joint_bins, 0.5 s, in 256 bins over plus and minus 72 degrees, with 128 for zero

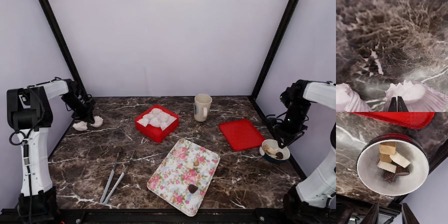R joints -10 95 74 -78 6 -38, 246 -471 115, -17 -5 -98, 43 -90 -3, 32. L joints 9 133 112 -67 17 10, 461 420 45, 7 -29 -95, -3 -96 29, 4. Camera -171 -3 652, 76 1 -65, 0 -100 -1

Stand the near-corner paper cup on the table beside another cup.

128 128 128 128 128 128 82 125 128 117 138 121 126 8
